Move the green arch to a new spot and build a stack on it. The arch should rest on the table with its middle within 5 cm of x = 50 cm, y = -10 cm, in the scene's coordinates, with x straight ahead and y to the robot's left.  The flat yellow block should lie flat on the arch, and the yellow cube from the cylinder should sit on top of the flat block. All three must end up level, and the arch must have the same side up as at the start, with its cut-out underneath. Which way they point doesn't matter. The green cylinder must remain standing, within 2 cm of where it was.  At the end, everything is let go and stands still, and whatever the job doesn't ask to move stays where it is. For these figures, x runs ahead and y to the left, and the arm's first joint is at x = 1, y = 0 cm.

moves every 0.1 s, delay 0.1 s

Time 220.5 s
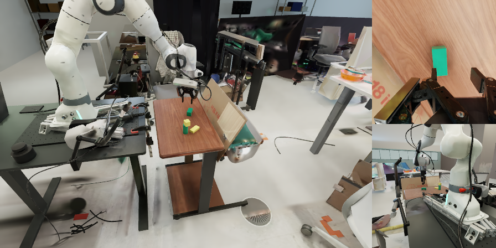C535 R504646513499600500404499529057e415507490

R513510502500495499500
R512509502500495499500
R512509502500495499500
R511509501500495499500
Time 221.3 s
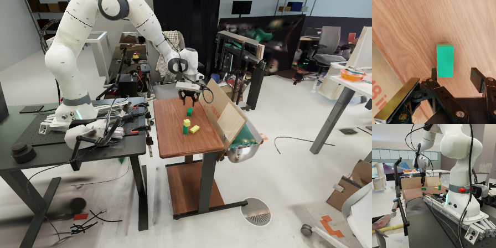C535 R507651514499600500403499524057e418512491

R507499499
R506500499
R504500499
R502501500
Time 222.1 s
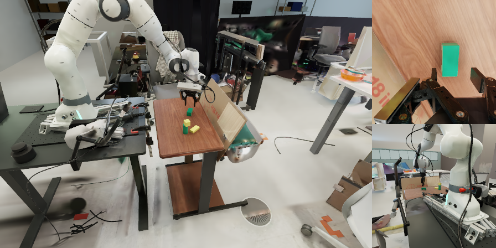C535 R509651514500600500403500522057e419513490

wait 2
R499508496
R498515493
R498517492
R499519493
R499517496
R500515499
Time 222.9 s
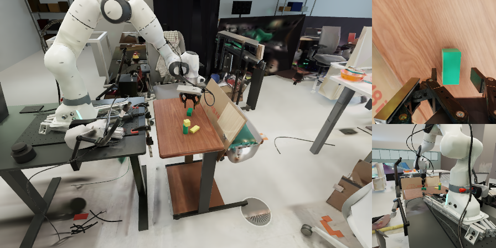C535 R508656512499600500403499523057e421515490

R500512500
R501510501
R502510501
R502509501
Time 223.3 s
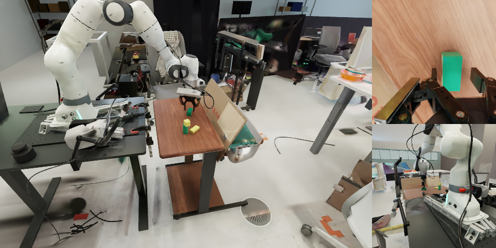C535 R508660512499600499403499522057e422517491

R502508500
R502507500
R502505500
R502503501
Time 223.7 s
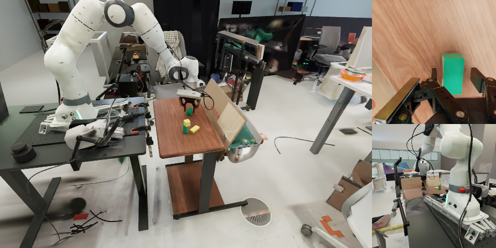C535 R508662512499600499403499522057e423518491

R501501501
hold
hold
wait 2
R500501500500500500460
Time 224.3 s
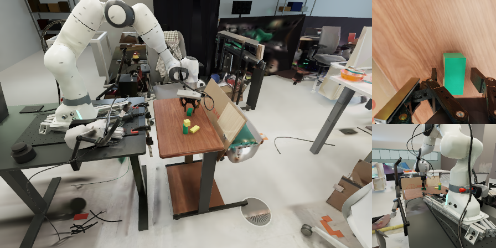C535 R508662512500600500403500522057e423519491

R500501500500500500460
R500501500500500500460
R500500500500500500460
R500500500500500500466
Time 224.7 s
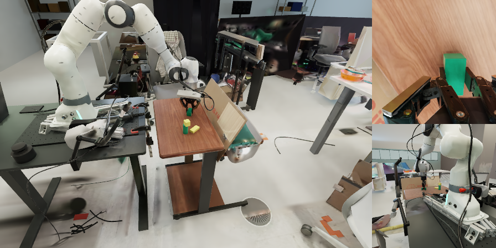C535 R508663512500600500403500522032e424519491

R500500500500500500470
R500500500500500500470
R500492500500500500470
R500485500
R493472490500508500490
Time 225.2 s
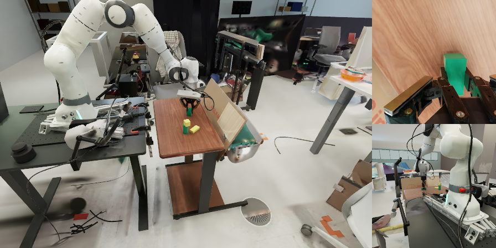C535 R508662512500600500403500522030e423518491

R485460479500516500490
R474463467500521501490
R464470459500523502490
R460479461500522502490
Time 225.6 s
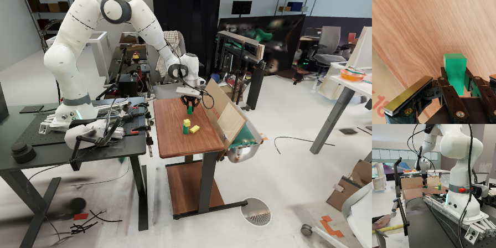C535 R509656507501600500406502533030e421514489

R459487461501522501490
R460490461501522501490
R462491464501521500490
R463491463500521500490
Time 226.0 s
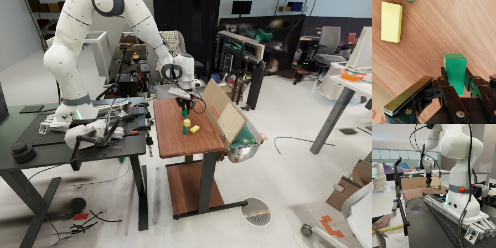C535 R501654494500600499414500551030e417508485

R463490463501522500490
R464490466501521500490
R464489465501522500490
R465489466501521500490
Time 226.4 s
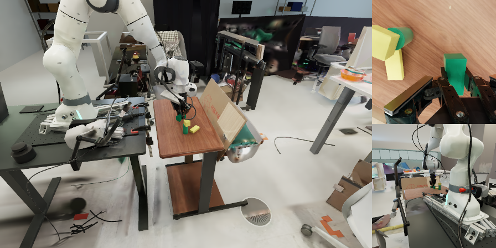C535 R493654483500600499424500565030e414504482

R467489469501520500490
R473489477501516500490
R476491482501514500490
R479493486501513499490
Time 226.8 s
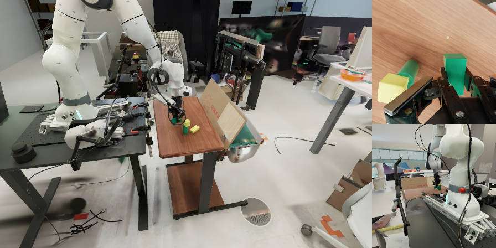C535 R487654473500600499435500576030e412502479

R480495488501512499490
R481495489501511500490
R483495490501510500490
R485494491501510500490
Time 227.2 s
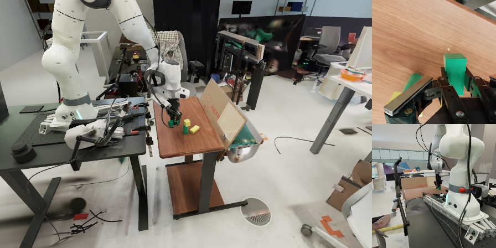C535 R484655469500600499442500581030e411501478

R486493492501509500490
R486493492501509500490
R486493493501509499490
R488493495501507499490
